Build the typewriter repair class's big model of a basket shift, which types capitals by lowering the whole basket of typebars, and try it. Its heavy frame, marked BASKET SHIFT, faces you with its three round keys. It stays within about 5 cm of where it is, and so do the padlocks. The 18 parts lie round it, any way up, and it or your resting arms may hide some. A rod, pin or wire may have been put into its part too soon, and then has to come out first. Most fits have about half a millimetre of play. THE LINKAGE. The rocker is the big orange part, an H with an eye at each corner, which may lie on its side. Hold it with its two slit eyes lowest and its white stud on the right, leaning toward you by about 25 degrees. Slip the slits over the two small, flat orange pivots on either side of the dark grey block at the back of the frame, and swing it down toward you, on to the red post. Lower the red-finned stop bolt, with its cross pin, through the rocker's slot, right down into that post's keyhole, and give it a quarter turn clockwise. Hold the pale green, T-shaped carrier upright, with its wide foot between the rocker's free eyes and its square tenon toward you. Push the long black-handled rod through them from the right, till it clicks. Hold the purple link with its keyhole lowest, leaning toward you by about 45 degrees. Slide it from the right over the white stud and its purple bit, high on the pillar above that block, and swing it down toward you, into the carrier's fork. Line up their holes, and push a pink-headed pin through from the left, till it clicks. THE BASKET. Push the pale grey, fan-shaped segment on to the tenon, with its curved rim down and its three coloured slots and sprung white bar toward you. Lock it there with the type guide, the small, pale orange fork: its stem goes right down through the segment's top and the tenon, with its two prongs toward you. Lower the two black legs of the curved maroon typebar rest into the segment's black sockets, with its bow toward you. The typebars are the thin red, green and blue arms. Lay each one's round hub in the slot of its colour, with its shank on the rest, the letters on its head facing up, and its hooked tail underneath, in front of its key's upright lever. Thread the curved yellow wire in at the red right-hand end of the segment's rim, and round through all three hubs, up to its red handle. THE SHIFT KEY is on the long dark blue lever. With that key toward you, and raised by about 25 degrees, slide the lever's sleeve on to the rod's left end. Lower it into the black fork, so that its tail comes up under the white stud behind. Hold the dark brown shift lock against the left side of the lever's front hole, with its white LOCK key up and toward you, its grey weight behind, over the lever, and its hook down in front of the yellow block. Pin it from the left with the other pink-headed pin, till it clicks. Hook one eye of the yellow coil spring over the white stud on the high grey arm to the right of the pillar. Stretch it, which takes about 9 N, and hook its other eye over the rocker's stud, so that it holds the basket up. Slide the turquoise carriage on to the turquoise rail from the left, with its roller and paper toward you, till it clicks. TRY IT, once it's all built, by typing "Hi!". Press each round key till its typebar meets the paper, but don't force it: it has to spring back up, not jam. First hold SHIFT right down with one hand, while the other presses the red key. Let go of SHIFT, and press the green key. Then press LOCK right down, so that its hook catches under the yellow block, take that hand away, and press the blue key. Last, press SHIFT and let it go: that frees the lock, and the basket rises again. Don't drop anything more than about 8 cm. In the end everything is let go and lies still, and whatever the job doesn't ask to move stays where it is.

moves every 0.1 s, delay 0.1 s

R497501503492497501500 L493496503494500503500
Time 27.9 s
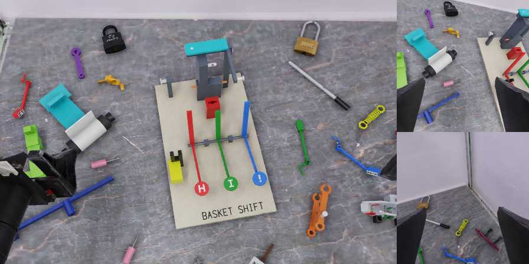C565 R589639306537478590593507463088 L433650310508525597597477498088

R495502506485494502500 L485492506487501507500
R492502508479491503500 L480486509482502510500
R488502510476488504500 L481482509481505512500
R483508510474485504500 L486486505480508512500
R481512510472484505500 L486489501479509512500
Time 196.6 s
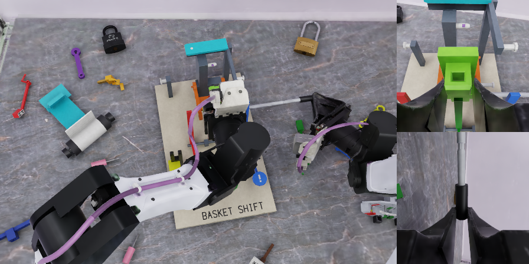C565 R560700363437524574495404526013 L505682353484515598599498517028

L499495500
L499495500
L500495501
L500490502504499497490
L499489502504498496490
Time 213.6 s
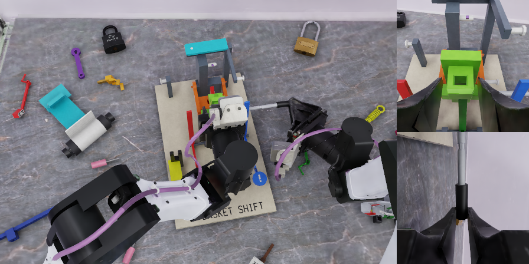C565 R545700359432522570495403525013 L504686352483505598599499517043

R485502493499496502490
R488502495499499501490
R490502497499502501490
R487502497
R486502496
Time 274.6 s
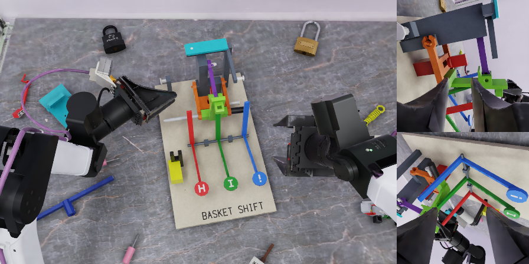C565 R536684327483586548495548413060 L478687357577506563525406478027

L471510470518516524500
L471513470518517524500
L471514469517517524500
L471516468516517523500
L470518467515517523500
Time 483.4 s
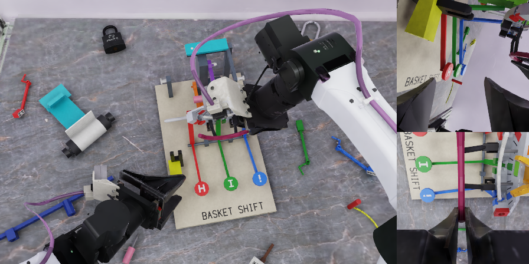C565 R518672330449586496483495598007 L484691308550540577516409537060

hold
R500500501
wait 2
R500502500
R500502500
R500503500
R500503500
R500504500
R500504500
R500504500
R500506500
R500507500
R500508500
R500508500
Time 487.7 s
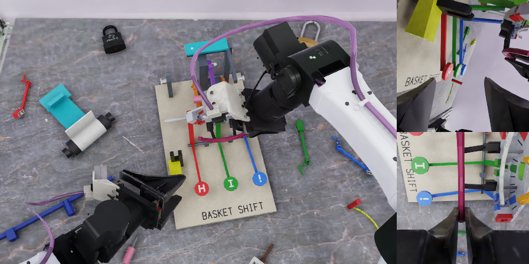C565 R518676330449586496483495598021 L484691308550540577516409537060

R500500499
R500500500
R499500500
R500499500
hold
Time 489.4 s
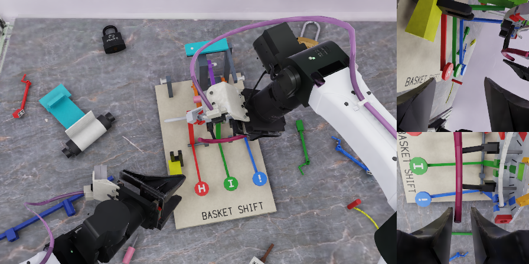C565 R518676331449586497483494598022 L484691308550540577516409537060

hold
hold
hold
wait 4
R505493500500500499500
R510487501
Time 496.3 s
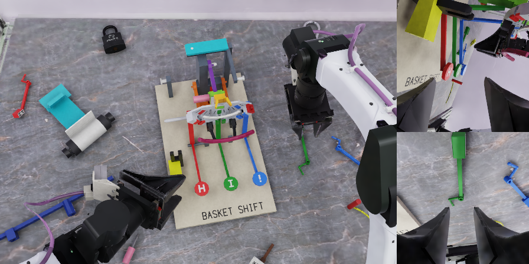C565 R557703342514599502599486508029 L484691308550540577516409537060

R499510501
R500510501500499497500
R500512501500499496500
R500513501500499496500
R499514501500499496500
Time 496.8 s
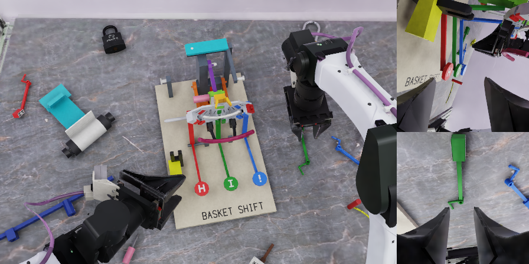C565 R557705342515599503598485509029 L484691308550540577516409537060

R499515501499500496500
R500516501499500495500
R500516501499500495500
R500516501499500495500
R500516501499500496500
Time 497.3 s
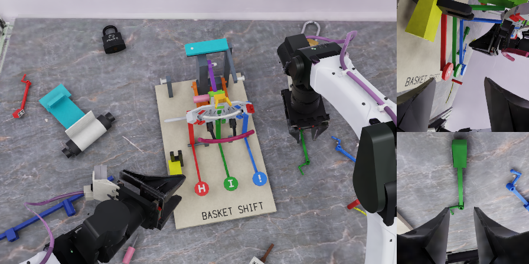C565 R557708342518598503598482509029 L484691308550540577516409537060

R500515500499500496500
R502516500499500496500
R503516500499500497500
R503515501
R504515501
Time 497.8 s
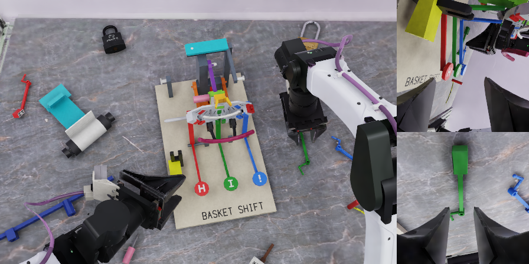C565 R557711342520598503598480509029 L484691308550540577516409537060

R504515501
R504514501
R504515501
R504516501
R504514501
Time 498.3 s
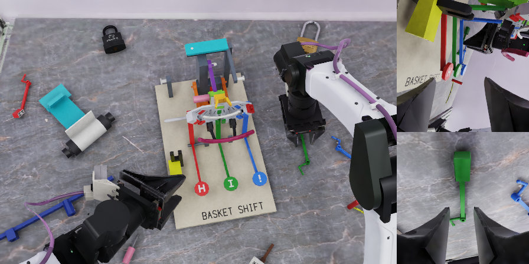C565 R557714342519598503598480509029 L484691308550540577516409537060

R504512501
R503509501
R504508500
R504507500
R504507500
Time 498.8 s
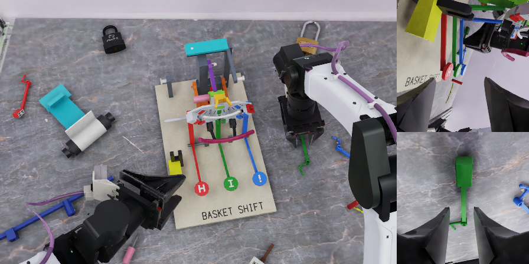C565 R557715342520598503598480509029 L484691308550540577516409537060

R503506499
R502504500
hold
hold
hold
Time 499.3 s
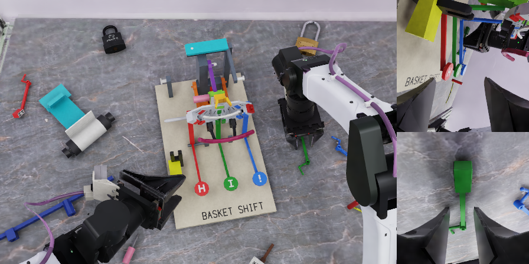C565 R558717342521598502597478509029 L484691308550540577516409537060

hold
R500499501501500500471
R500498501501500500471
R500490501501500500482
R500481500
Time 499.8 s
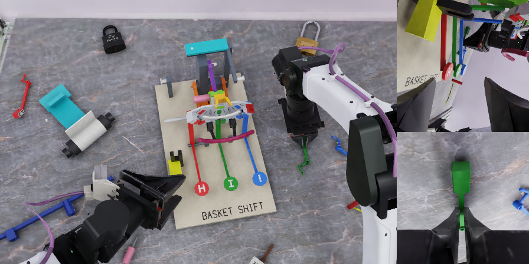C565 R558717342522598502597478509005 L484691308550540577516409537060

R500472500
R500464500
R499467501
R500473499
R500478498
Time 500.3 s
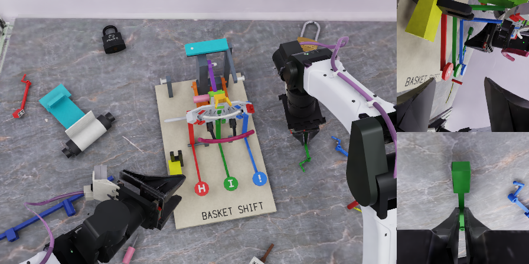C565 R558713342522598501597478510005 L484691308550540577516409537060

R500480499
R500480500
R499481501503500501496
R499482502503500501496
R499486503503500501496
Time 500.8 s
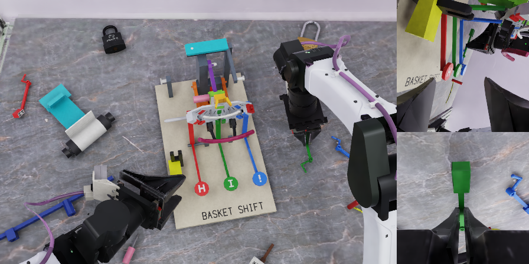C565 R558710342522598501597478510005 L484691308550540577516409537060

R499493502
hold
R500504498
R500505499
R500505499
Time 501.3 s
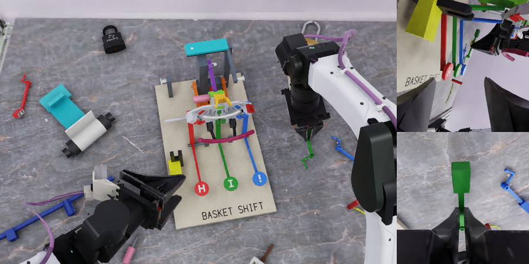C565 R558707342521598503597478509005 L484691308550540577516409537060

R500504500
R500504499
R500504499
R500504499
R500504500
R500504499
R500504500
R500504499
R500504500
R500504499
R500504499
R500504499
R500503499
R500502500
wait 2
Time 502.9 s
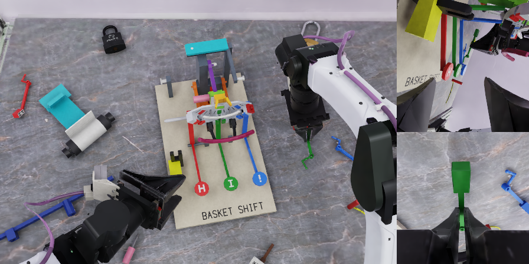C565 R558708342522598503597478509005 L484691308550540577516409537060

hold
hold
hold
R503495497505494503496 L504495498505505504486
R507491493510488505496 L508490496510509509486
R507485491516484508496 L510487496514513514476
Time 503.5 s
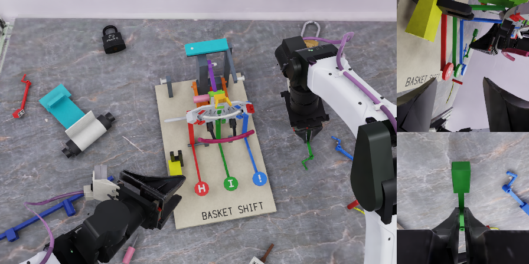C565 R560711339521598501597479514005 L484691307550540577519408535047

R504470500523481511496 L513482496517516516486
R498463511528480513496 L515480496519517517490
R495466513528479513496 L515482495519518519500
R493472509526478513496 L514484494519518520500
R492476506524478512496 L513484494519518520500
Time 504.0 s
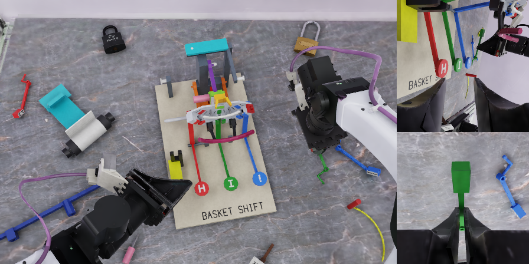C565 R563704333508597524594485531005 L488686307556536575541410513034

R490475506525477512496 L513483494519518519500
R488472508526477513496 L513484493519518520500
R485470508526477513496 L513484493519518520500
R484469508526477513496 L513484493519519520500
R482469507526477513496 L512484494519518519500
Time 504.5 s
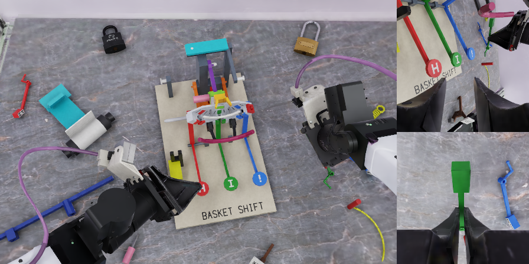C565 R561699329488589544586487550005 L492681305562535570560421487034

R481470504526476513496 L512485494519518519500
R480469503526476513496 L512485493519519519500
R478468503526476513496 L512484493519519519500
R476468502526475512496 L512484494519518519500
R474467501526475512496 L512485493519518520500
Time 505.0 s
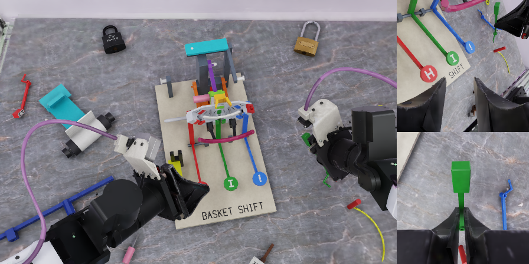C565 R558694325465575556574485566005 L496676304568535565569440460034

R473467499526475512496 L512487493519518520500
R472466498526475513496 L511489494519518520500
R471466497526475513496 L511490494518518520500
R470466496526474513496 L511489494518518520500
R469465495526474513496 L511488494518518520500
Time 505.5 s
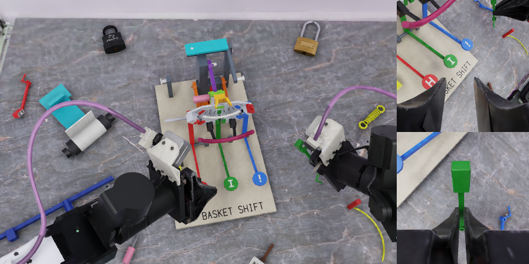C565 R551689321443556560558477578005 L500671303572538558570467436034

R468465493526474513496 L511488494519518520500
R466464491526474513496 L510489494519518520500
R464464489526473513496 L510489494518518520500
R464464488526473512496 L509488495518518520500
R463464487526474512496 L509487495518517519500
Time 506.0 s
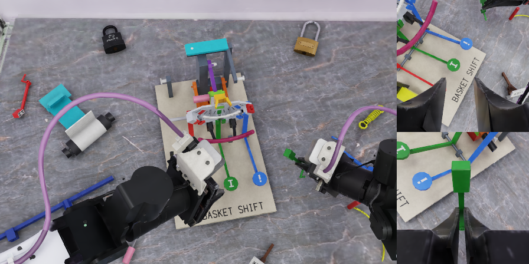C565 R542683318423536553542466584005 L504667301573544552560496420034

R463464486527474512496 L509488495518517519500
R462463484527474513496 L509489494518517520500
R460463484527473513496 L509489496518517520500
R460464483526474513496 L508488497519517520500
R460465483524475512496 L507489497518516519500
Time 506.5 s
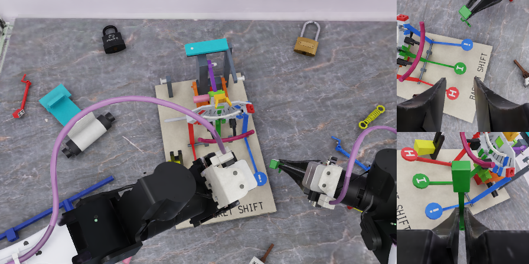C565 R530677314408514537525450583005 L509662299574550546539524411034

R463466483522478511496 L505490497516514517500
R467467484521481510496 L504491498514512515500
R478472487516487508496 L502494499510508510500
R487478490511492506496 L503492499512509511500
R494482492508495504496 L505490498514511513500
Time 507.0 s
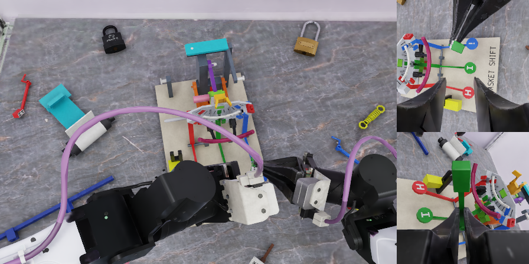C565 R520671311402501521516438577005 L510660298571555543522541412034

R496487493505496503496 L506489498512509511500
R496491493503496502496 L507489499512510511500
R496493493502496501496 L504491499511509512500
R497495494501497501496 L504490499512509512500
R498496496 L505490498512510512500
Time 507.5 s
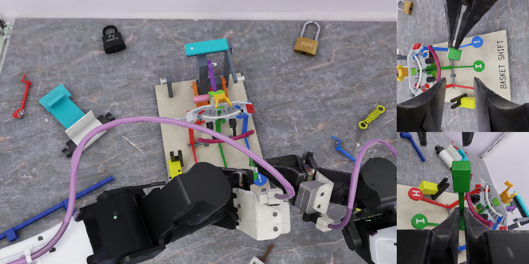C565 R519669310402498518515436575005 L513657297569559542505554416034

R499497498 L504491498512510512500
R500498499 L505490499512510512500
L504492499510508510500
L502494499507505507500
L500496499504503504500
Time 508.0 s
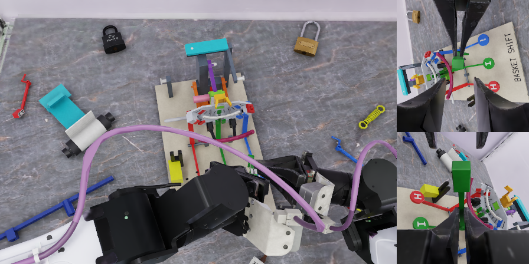C565 R519668309401497517514435575005 L515655297566562542489563423034

L499496500503501502500
L501495500
L501495500
L502495499
L502497500
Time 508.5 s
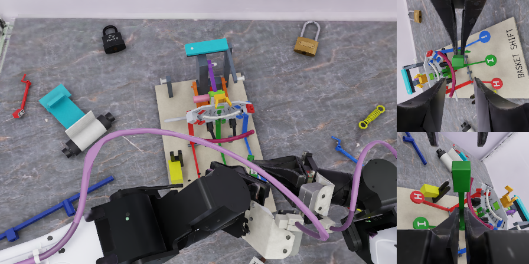C565 R519668309401497517514435575005 L514655297565563542487564425034

hold
hold
hold
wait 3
L501502502499500500512
L502504504499501500512
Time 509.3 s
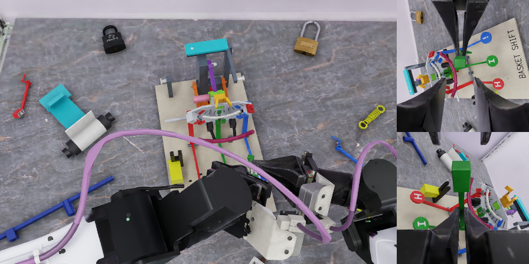C565 R519668309401497517514435575005 L515654297565562543487565425036

L503505505499501500509
L504505506
L506505505
L506504506
L507504507
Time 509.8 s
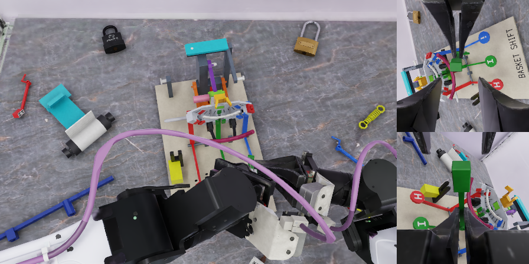C565 R519668309401497517514435575005 L516657297564564542485564425045

L507504507500501497500
L507503507500502497500
L507504507500502497500
L508506507
L506507505
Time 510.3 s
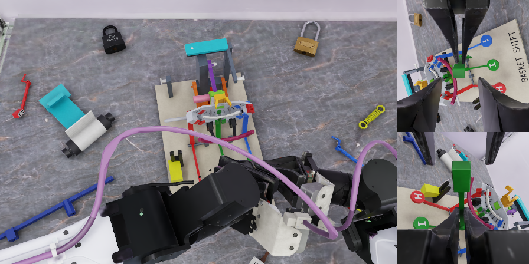C565 R519668309401498517514435575005 L518657299565563542485565425045

L507508505
L506508505
L505507505
L506508506
L506508506
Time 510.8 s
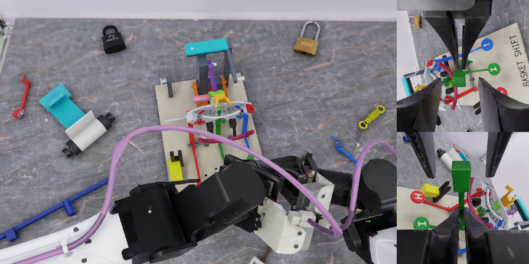C565 R519668309401498517514435575005 L520659300566563541485565425045

L505507506
L504505505
L502503504
L501502503
L501502503
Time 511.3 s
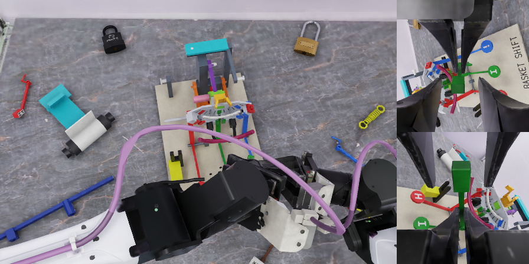C565 R519668309401498517514435575005 L521660300565563541485565425045

L501502503
L500503503
L500504501
L499504499
L499504499
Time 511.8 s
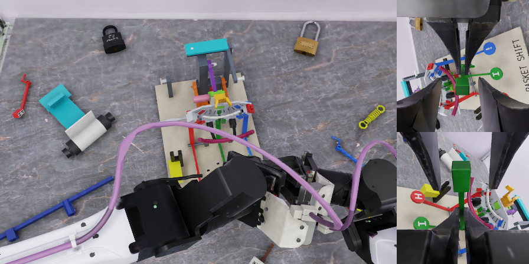C565 R519668309401498517514435575005 L521661301567562541486565425045

L499502499
hold
hold
L500499499500500500460
L501499498501500500460
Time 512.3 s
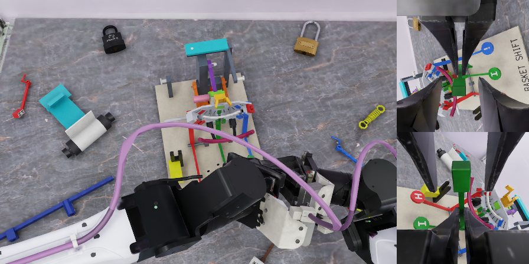C565 R519668309401498517514435575005 L521661301567562541485564425032

L500499498501500500468
L500499498500500500487
L500499499500499500486
L500499499501499500486
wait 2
R501499501500500500516
R502499501500500500516
R501499501500500500514
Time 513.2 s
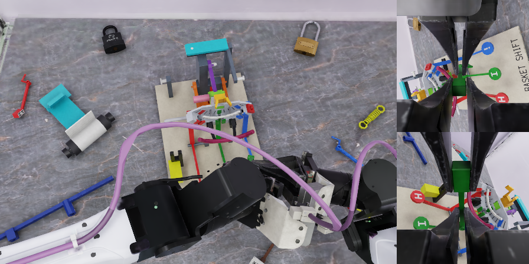C565 R519668309401498517514435575018 L521661301566562541486565425015

hold
hold
hold
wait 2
R505499500 L498497485502497500490
R510499499 L496495471506494500490
